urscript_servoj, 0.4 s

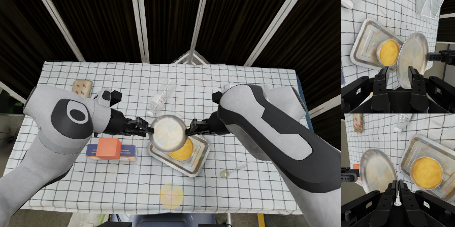R joints -6 -11 14 -146 55 126 -76, 419 -66 226, -2 63 -78, 2 -78 -63, 5. L joints -15 -12 12 -149 -56 125 -12, 411 89 231, 1 -72 -70, 3 -70 72, 35. Camera 226 23 843, 39 -3 -92, 3 -100 4
servoj([-0.0983, -0.1862, 0.2460, -2.5467, 0.9556, 2.1944, -1.3181]) # right
rq_move(239) # right
servoj([-0.2666, -0.2149, 0.2119, -2.5987, -0.9759, 2.1742, -0.2042]) # left
rq_move(151) # left

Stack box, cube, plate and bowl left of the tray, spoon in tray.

rq_move(255) # right
servoj([-0.2654, -0.1936, 0.1983, -2.5921, -0.9942, 2.1976, -0.1816]) # left
